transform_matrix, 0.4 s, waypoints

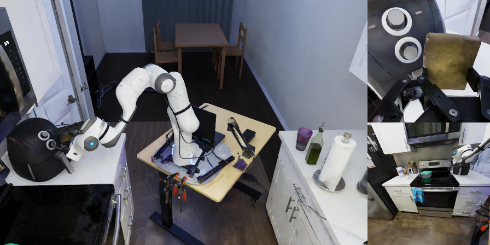R 507 -407 224, -15 -88 -46, -97 22 -10, 61. Camera 1107 802 1160, -67 -48 -56, -58 81 0
matrix: -0.189 -0.971 -0.147 0.507 -0.429 0.216 -0.877 -0.407 0.883 -0.103 -0.457 0.224; gripper: 0.061

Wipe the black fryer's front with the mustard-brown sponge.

matrix: -0.008 -0.997 -0.070 0.543 -0.297 0.070 -0.952 -0.411 0.955 0.014 -0.297 0.251; gripper: 0.020
